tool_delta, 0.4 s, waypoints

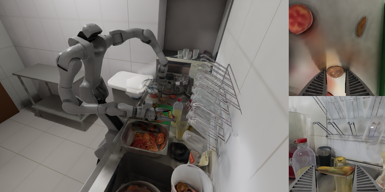R 181 668 740, 98 18 6, 6 -1 -100, 89. L 169 861 1220, -1 100 0, -32 -1 -95, 45. Camera 878, 0 56 83, 100 0 0

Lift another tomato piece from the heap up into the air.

R498509501499500501495 L503498501500501501502
